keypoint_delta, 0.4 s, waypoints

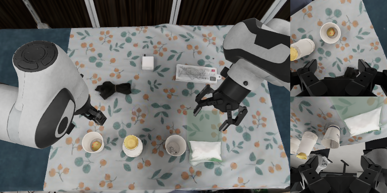R 199 660 173, -44 71 -55, 85 15 -50, 85. L -175 628 187, 0 100 0, -87 0 50, 85. Camera 837, 0 93 36, 100 0 0

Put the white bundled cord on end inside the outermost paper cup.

R504497496497497498506496494 L501500500495501503503501498
